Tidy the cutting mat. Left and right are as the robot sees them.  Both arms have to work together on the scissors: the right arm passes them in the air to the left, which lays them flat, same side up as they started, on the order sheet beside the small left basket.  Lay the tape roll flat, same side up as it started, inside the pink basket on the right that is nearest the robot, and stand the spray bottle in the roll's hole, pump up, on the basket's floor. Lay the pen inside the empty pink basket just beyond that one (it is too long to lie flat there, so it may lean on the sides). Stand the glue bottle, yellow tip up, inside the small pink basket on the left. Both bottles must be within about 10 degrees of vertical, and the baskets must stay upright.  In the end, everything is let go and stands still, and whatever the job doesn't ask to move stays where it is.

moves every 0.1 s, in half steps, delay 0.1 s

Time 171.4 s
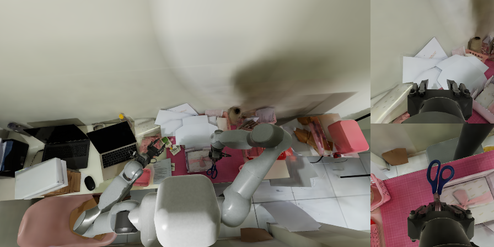C568 R545818304506597478403511522015e584664300 L460781334546552572582508443053e367755217

R440492518500536502490 L553528488488524511500
R443494521500536500490 L551526488490524510500e467442600
R443494521500536500490 L546528487490524512500
R443492521500536500490 L546532483488522513500
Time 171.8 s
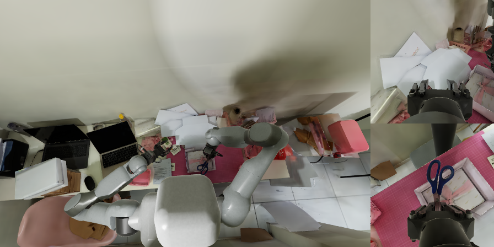C568 R534816307500597477412511545015e582665302 L471786331553560560571507430053e359745235

R445492519500536500490 L547532480490522510500
R443492520500536500490e502520510 L545532481490524510500
R443492520500536500490e504522509 L544536475488524511500e508450590
R440492518500538502490 L540534476490522512500
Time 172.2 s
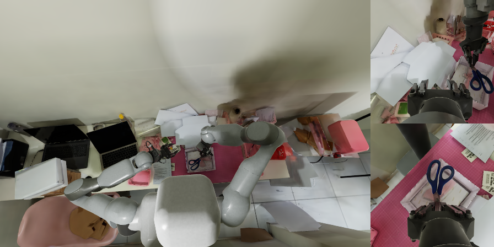C568 R521814312494597478430511571015e580668304 L483793324559569542555505417053e359736254

R465496511500522502490 L522522487495512507500
R471496510500516502490 L518520488495512505500
R468496512500522500490 L521524482493514507500e514472550
R464494513500522500490 L522520486493512507500e516470552
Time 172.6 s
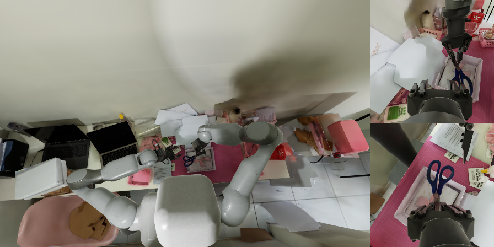C568 R515812314490597480442511581015e580670305 L488797320559573533546503411053e361732263

R477498507500512500490 L509514494497508505500
R481498506500510500490 L505512497497506505500
R483498507500512500490 L507514493497506505500e510476531
R481498508500510502490 L509510494498506502500e510470531
